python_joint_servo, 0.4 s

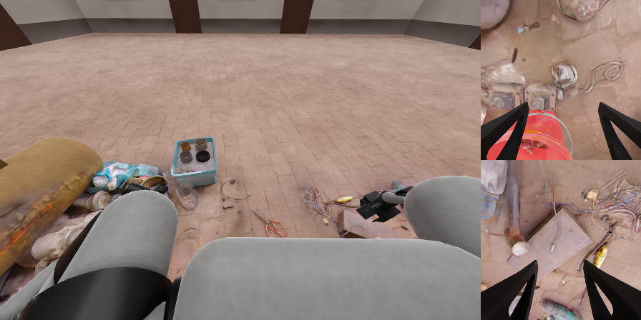R joints 3 79 -14 -89 -33 -27 -51, 365 -485 198, 0 -1 -100, 93 38 0, 55. L joints 18 52 10 -109 14 69 -32, 365 424 157, 13 -2 -99, -20 -98 0, 83. Torso joints 100. Base. Camera 65 61 829, 70 0 -71, 1 -100 0
right.servo_j([0.050, 1.379, -0.245, -1.560, -0.582, -0.474, -0.897])
right.gripper.move(0.055)
left.servo_j([0.315, 0.911, 0.174, -1.907, 0.245, 1.196, -0.557])
left.gripper.move(0.083)
torso.move(0.100)
base.move(0.000, 0.000, 0.000)

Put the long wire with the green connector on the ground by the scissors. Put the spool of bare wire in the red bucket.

right.servo_j([0.050, 1.387, -0.245, -1.566, -0.574, -0.473, -0.897])
left.servo_j([0.315, 0.919, 0.175, -1.914, 0.257, 1.198, -0.553])
torso.move(0.070)
